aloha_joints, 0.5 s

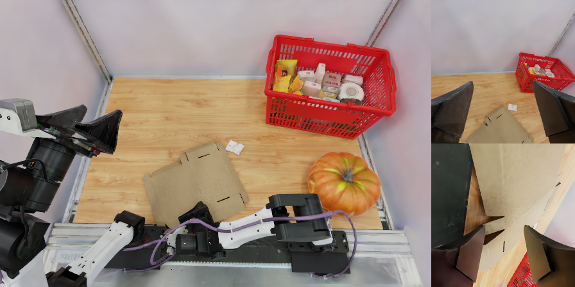R joints 97 114 64 -16 41 -28, 82 87 36, 63 38 -68, 63 27 73, 61. L joints -18 40 98 -48 -3 -14, 135 261 550, 95 -27 18, -31 -92 26, 90. Camera -164 17 952, 50 3 -87, 3 -100 -2
[-0.320, 0.695, 1.711, -0.831, -0.045, -0.251, 0.99, 1.690, 1.998, 1.123, -0.279, 0.722, -0.489, 0.67]

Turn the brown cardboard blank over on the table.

[-0.320, 0.695, 1.711, -0.831, -0.045, -0.251, 0.99, 1.633, 2.019, 1.148, -0.265, 0.691, -0.536, 0.66]
